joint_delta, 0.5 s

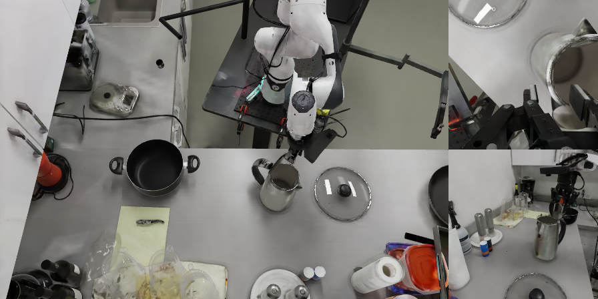R joints 11 -14 9 -141 10 130 125, 427 178 296, 2 12 -99, 93 -36 -2, 40. Camera 1078 138 1518, -43 -16 -89, -35 94 0

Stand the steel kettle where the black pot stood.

done
